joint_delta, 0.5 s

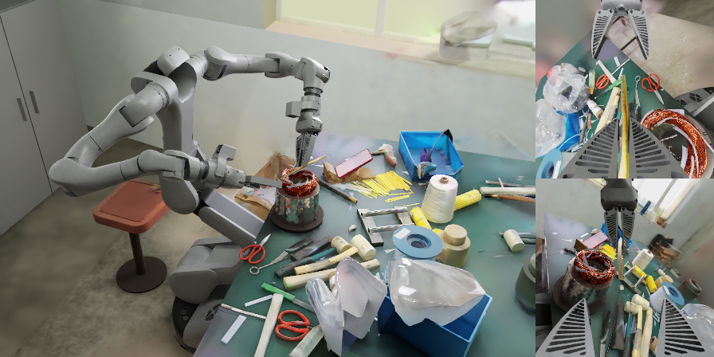R joints -137 -51 53 -149 28 -23 42, 422 -182 268, 65 60 -46, 75 -43 51, 119. L joints 21 57 54 -116 -19 14 -67, 490 -22 275, 10 -70 -71, -77 40 -50, 14. Camera 899 -1457 1226, -29 77 -56, 94 35 0

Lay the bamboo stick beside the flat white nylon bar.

R500500500500500500500501 L453466559501491521528486
